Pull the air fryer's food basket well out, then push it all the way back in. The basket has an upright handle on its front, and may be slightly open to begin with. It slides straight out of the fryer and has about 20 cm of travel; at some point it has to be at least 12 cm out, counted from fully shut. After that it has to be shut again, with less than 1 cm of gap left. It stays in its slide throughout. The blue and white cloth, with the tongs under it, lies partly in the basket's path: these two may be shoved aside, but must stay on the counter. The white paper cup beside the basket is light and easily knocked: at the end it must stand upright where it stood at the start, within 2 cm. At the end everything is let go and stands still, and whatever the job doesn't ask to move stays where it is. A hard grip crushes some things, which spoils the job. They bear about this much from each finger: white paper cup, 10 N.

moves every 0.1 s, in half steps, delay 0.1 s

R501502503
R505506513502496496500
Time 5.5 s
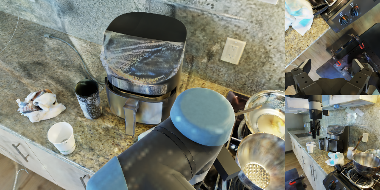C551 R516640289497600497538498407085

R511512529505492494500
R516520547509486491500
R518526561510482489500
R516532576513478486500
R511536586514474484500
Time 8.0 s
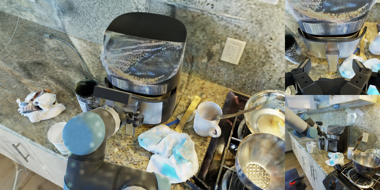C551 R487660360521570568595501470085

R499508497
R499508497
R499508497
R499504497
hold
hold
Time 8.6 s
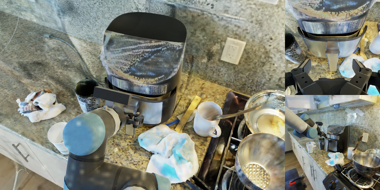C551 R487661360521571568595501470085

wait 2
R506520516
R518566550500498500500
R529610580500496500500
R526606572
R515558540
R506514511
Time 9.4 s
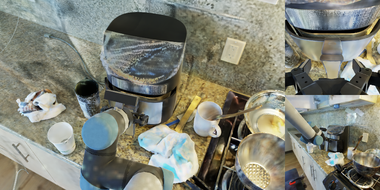C551 R491678371519571568596501472085

R503496503
R501496503
R501496503
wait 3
R500498500501500498460
R500500500501500498460
R500500500500500500460
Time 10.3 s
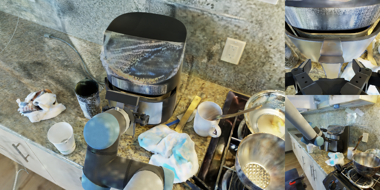C551 R491678372520571568596500472077

R500502500500500500460
R500502500500500500460
R500500500500500500460
R500502500498500499462
R498502499500500500462
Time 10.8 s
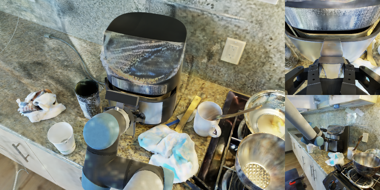C551 R491678372520570568596500472038

R498502499500500500462
hold
hold
hold
hold
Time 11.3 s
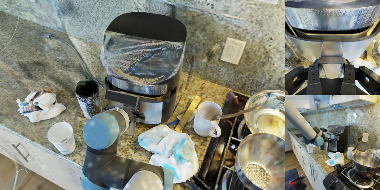C551 R491678372520570568596500472038

R496502489
R493502477
R490502469
R489502466
R489502466
R490502464
R489500466
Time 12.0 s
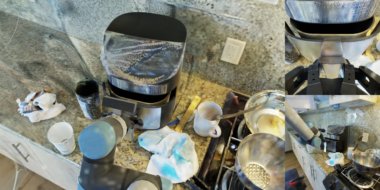C551 R490678366520570568596500472038

R489500466
R489500466
R489500466
R489500466
R489500466
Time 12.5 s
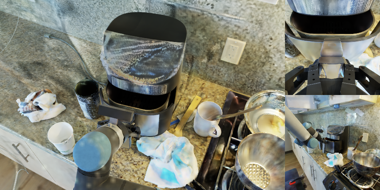C551 R488678358520571568596500472038

R487500465
R489500466
R489500466
R489500466
R487500465
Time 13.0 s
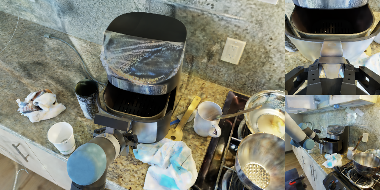C551 R486678351520571568596500472038

R487500465
R489500471
R491498476
R494498484
R494498489
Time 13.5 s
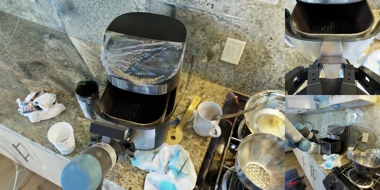C551 R484679345520571568596500472038

R497498497
R499498502
R502498514
R505498527
R508498535
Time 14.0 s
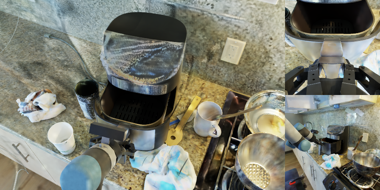C551 R484679346520571568596500472038

R508498535
R509498533
R509500533
R508500535
R508500535
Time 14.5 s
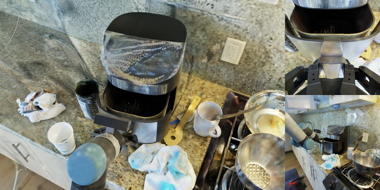C551 R486678353520571568596500472038

R509500533
R507500532
R509500533
R509500533
R509500533
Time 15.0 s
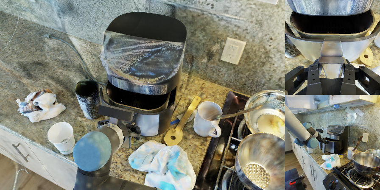C551 R488678360520571568596500472038

R509500533
R509500533
R508500530
R505500522
R506500520
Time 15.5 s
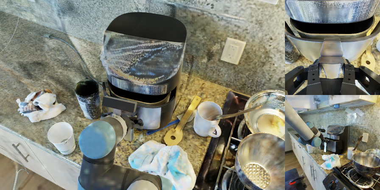C551 R490678367520571568596500472038

R504500520
R505502522
R504502520
R505502518
R504502515
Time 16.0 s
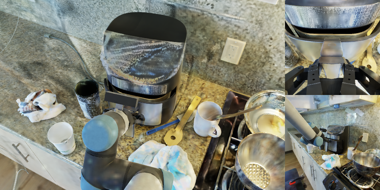C551 R491678371520570568596500472038

R504502515
R503502512
R503502512
R502502510
R502502510
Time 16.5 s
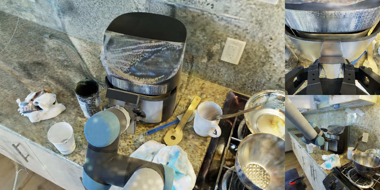C551 R492678374520570568596500472038

R503502508
R503502508
R501502507
R501502507
R501502507
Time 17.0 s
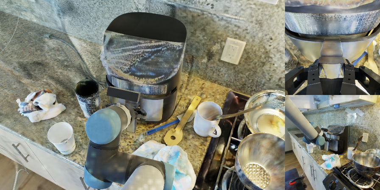C551 R492678375520570568596500472038

R501502507
R502502505
R502502505
R502502505
R501502507
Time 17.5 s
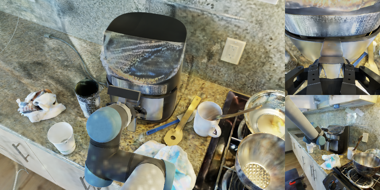C551 R493678376520570568596500472038

R501502507
R501502507
R502502505
R502502505
hold
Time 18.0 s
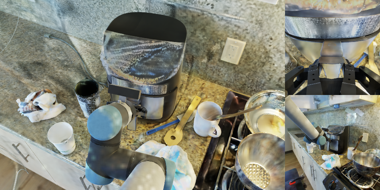C551 R493678377520570568596500472038

hold
hold
hold
R500502500500500500517
R500502500500500500517
R500502500500500500517
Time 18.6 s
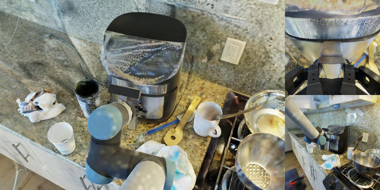C551 R493678378520570568596500472040

R500502500500500500513
hold
hold
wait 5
R497492492500500500530
R495484482500500500530
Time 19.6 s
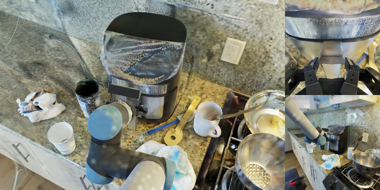C551 R493678378520570568596500472055

R490464464500500500530
R486450454500500500518
R483434441500500500506
R481428436
R482430439
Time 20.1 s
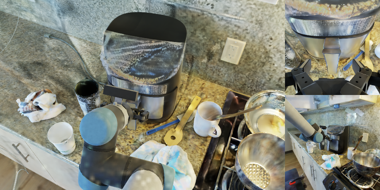C551 R491670369520571568596500472085

R484438444
R489458462
R492470474
R496486489
R498492495
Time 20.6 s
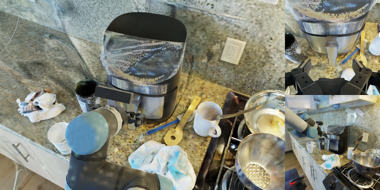C551 R488660360520571568596500472085

R499496497
R499496497
R499496497
hold
hold
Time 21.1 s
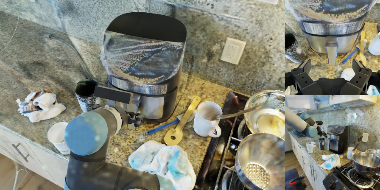C551 R488659359520571568596500472085

hold
hold
hold
hold
hold
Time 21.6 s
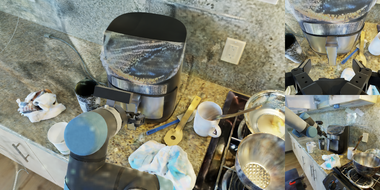C551 R488659359520571568596500472085

hold
hold
hold
hold
hold
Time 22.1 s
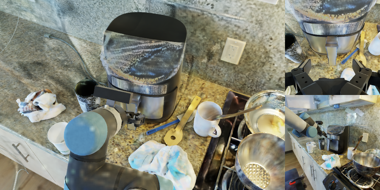C551 R488659359520571568596500472085

done
